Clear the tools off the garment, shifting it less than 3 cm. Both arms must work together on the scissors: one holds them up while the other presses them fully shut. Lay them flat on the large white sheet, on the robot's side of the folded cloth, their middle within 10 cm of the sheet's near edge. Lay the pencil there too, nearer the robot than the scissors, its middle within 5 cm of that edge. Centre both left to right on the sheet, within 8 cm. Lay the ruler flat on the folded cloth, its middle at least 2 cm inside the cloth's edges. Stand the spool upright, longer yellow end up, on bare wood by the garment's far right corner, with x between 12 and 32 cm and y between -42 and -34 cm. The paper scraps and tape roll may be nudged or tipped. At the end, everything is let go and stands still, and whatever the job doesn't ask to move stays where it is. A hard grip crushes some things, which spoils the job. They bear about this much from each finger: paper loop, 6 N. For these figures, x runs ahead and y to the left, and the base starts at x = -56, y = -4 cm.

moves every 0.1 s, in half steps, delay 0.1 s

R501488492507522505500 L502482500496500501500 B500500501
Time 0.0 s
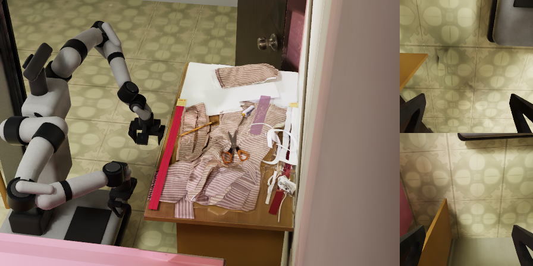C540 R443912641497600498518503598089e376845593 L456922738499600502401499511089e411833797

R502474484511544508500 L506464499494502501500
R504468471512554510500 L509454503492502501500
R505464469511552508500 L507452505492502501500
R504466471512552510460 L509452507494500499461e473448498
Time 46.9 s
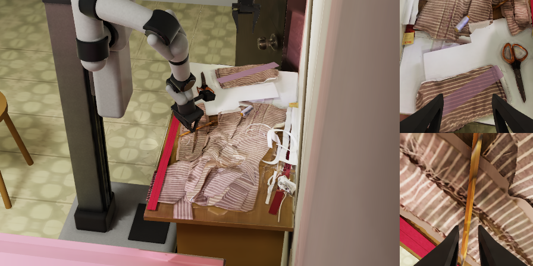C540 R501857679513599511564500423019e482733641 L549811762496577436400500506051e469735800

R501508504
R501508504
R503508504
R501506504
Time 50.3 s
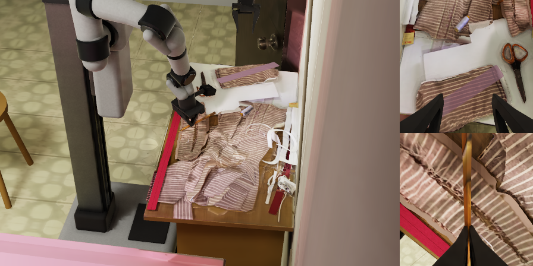C540 R501851679513598511564500423001e479729640 L549811762496577436400500506051e469735800

R502496502
R502496500
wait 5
R498488543502486500499
R496476585504472497499
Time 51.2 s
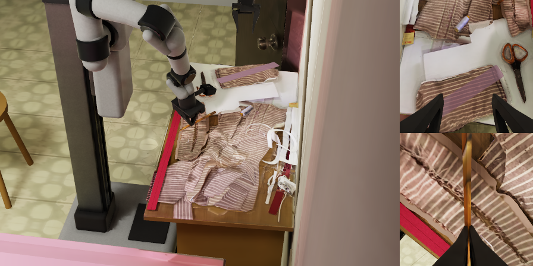C540 R501850680513598511565500424001e479729641 L549811762496577436400500506051e469735800

R497470614505464495499
R494472608503464495499
R493480600504466497499
R493484602504464497499
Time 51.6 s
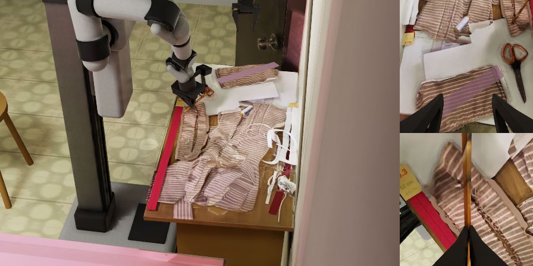C540 R501845701513598518580500440001e483727650 L549811762496577436400500506051e469735800

R493492602502466500499e516494583
R497496561500480500499e512500551 Le500498500
R496498565498480500499
R495504537498488502499e513518518 Le500498500
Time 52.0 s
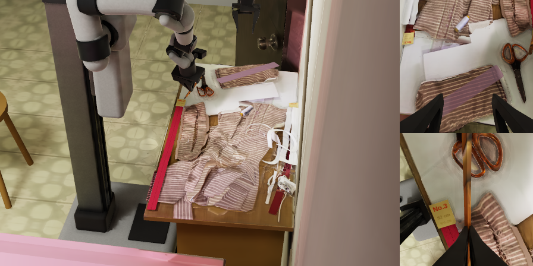C540 R501843718510597521590499457001e486728661 L549811762496577436400500506051e469735800

R492508570500482502499
R490510542498488502499e516524524 Le500498500
R490508570498480502499
R490508544497486505499e512524529 Le500498500
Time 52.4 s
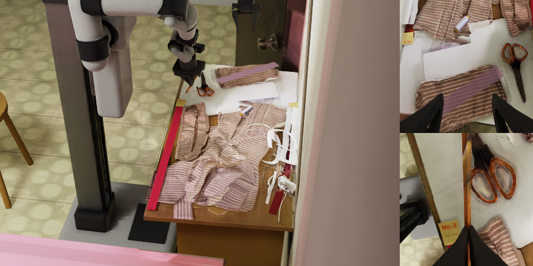C540 R501844728508598520594499467001e489732667 L548811762496577436400500506051e469735800

R490512570498482502499
R490514544498488502499e512528529 Le500498500
R486516569499482504499
R488512544499486504499e504520538 Le500498500
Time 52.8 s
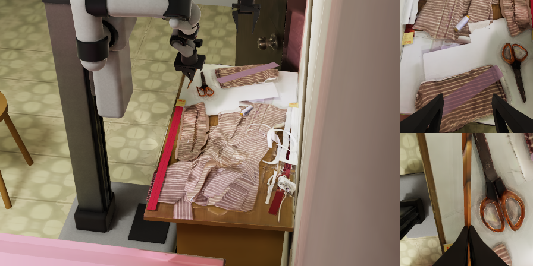C540 R501846738506598519597498476001e491737675 L549811762496577436400500506051e469735800

R488514558500484502499e496514555
R485526563497480505499
R489538550496486503499
R483546525499494504499
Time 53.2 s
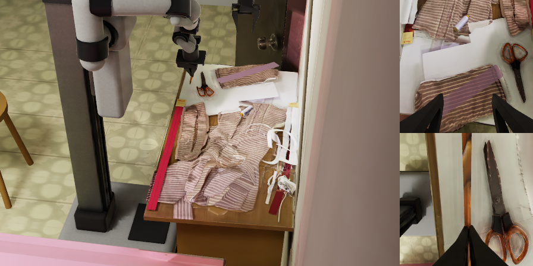C540 R501849750504598518599498487001e490741685 L548812762496577436400500506051e469735800

R488534504
R497512505
R497500507
R495500507
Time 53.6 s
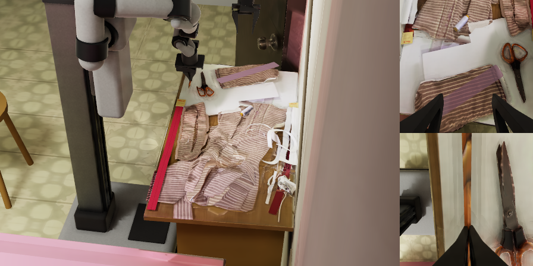C540 R499855750503599516599499488001e490745688 L548812762496577436400500506051e469735800

R495500507
R495500507
R497500505
hold
hold
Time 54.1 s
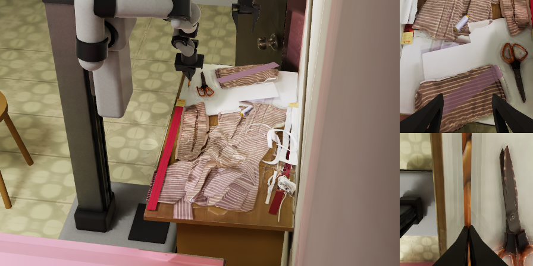C540 R499855751502599517599500489001e490745688 L548812762496577436400500506051e469735800

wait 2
R500502500
R500506500
R500510498
R500508498
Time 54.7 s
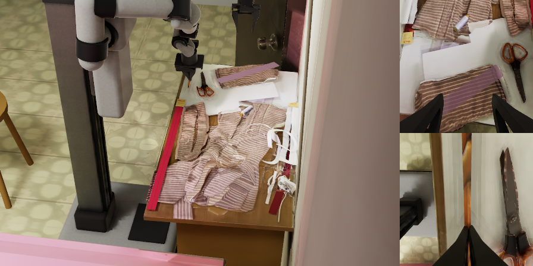C540 R499855751502598517599500488001e490746689 L548812762496577436400500506051e469735800

R500506500
R500508500
R500510498
R498508498
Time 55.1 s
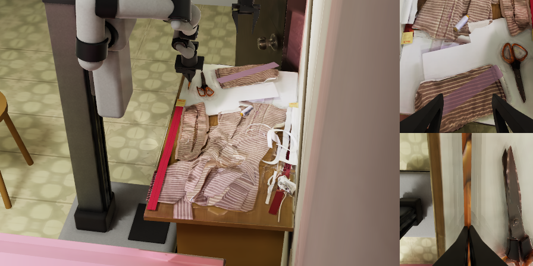C540 R499857751502598517599500488001e490747689 L548812762496577436400500506051e469735800

R500506500
R500506500
R500508498
R500508498
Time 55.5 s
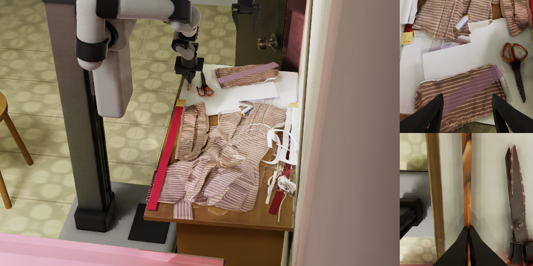C540 R499859751502598517599500488001e491748689 L548812762496577436400500506051e469735800

R502508500
R500500500
R500500500
hold
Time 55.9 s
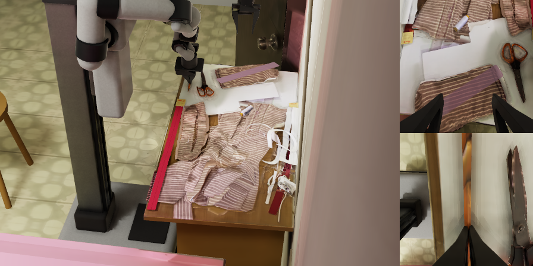C540 R499859752502598518599500488001e491749690 L548812762496577436400500506051e469735800

hold
R499498496
R499496496
R501496496500500500519
R500498500500500500519
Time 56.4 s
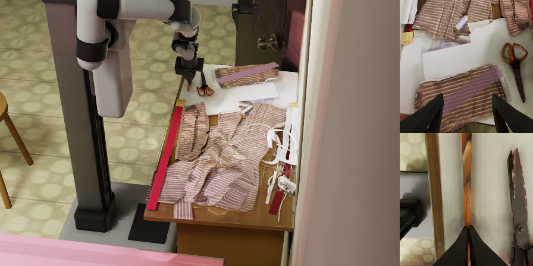C540 R499859752502598518599500489003e490749690 L548812762496577436400500506051e469735800

R500498500500500500514
R504498497
R506498497
R504498497
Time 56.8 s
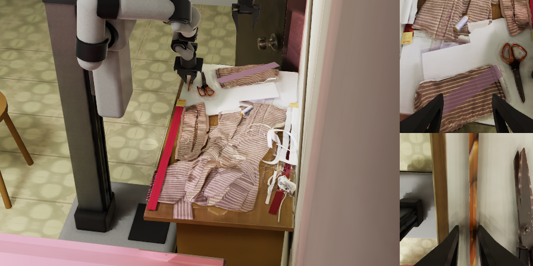C540 R498859752501598518599501489019e490749690 L548812762496577436400500506051e469735800

R504498497
R504498497
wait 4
R500492500
R500484500
R498476502
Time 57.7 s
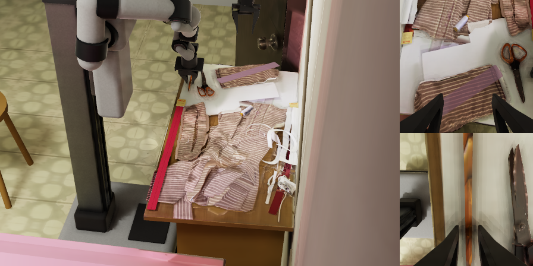C540 R499858752502598518599500489019e491748689 L548812762496577436400500506051e469735800

R496472503
R499464478504506499500
R499458456510510497500
R512460442511514494500
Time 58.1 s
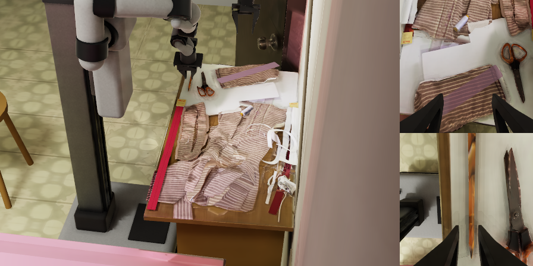C540 R498852750502598520599500488019e491743685 L548812762496577436400500506051e469735800

R522462442511514494500
R544466439519520491500e491458425
R566474426527524488500e487464413
R587488404526528486500
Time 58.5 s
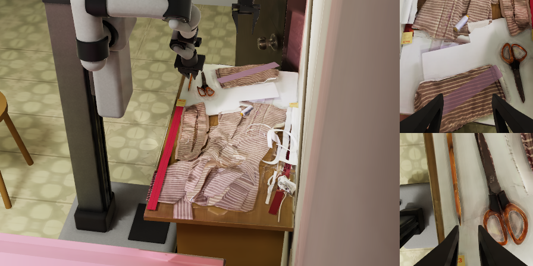C540 R503845739509594532597498477019e490736670 L548812762496577436400500506051e469735800

R591494406527530488500
R587494416529528490510
R581498417531526489510
R584498411531528489505
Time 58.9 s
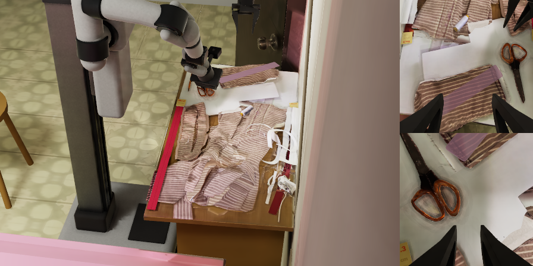C540 R522843721527584547591495458026e487735651 L548812762496577436400500506051e469735800

R586500408529530490500
R577506418529528490500
R566512426527526492500e482558430
R535538452516514498500e493564453
